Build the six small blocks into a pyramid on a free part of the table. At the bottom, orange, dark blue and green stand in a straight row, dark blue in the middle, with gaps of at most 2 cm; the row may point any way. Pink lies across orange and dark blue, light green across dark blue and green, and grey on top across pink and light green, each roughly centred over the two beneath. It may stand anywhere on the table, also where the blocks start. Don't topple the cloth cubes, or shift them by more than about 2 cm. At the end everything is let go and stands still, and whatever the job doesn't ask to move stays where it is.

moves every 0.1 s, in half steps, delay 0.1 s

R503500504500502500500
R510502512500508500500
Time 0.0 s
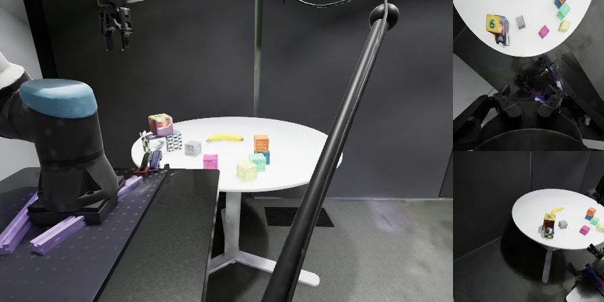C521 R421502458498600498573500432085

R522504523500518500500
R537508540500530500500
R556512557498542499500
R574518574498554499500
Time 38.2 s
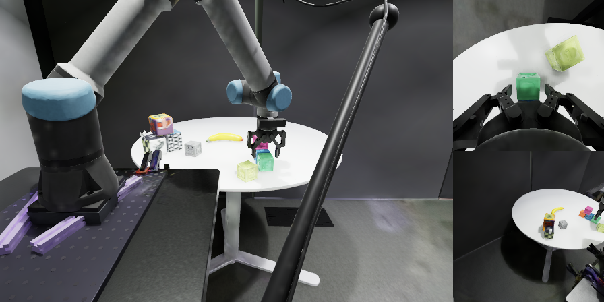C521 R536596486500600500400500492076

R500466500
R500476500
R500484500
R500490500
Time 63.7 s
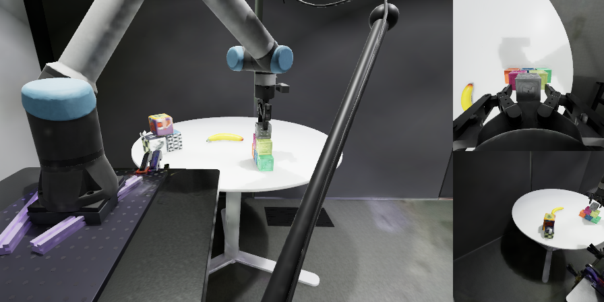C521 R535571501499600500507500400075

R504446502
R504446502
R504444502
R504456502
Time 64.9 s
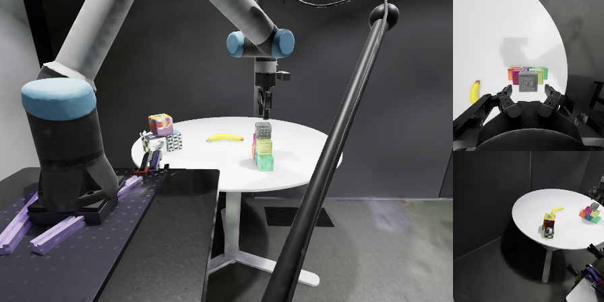C521 R535561501499600500507500400076

hold
hold
hold
hold
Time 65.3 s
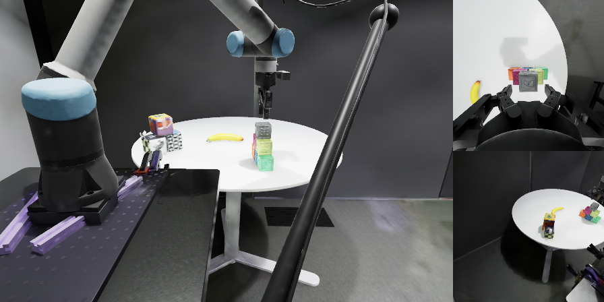C521 R535561501500600500507500400076

hold
hold
hold
hold
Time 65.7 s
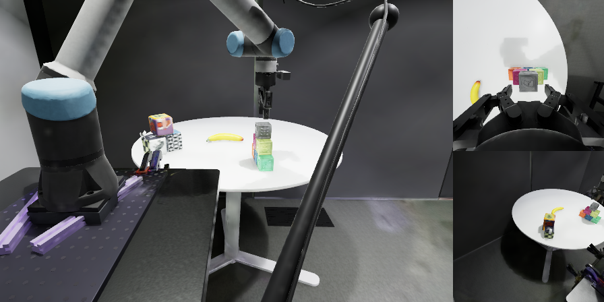C521 R535561501500600500507500400076

hold
hold
hold
hold
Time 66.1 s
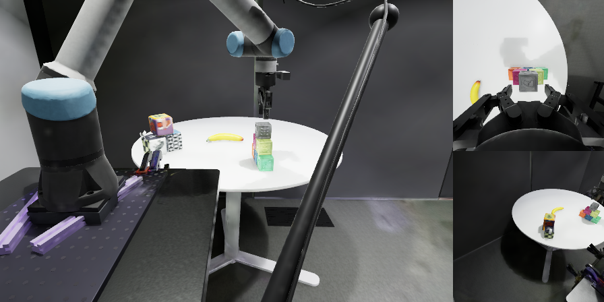C521 R535561501500600500507500400076

done
